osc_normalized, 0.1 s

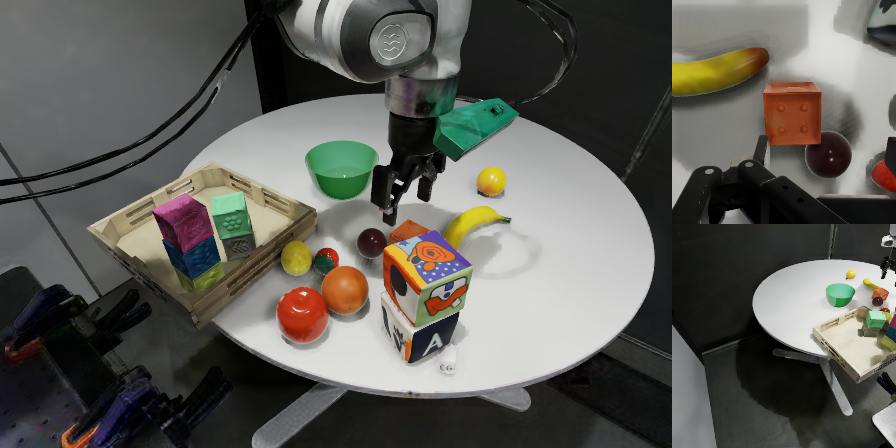R 618 -231 114, -2 -2 -100, -99 12 2, 84. Camera 190 -448 487, 58 50 -65, 63 -77 -3

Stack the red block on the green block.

[0.004, -0.003, -0.020, -0.003, -0.003, 0.003, -0.90]
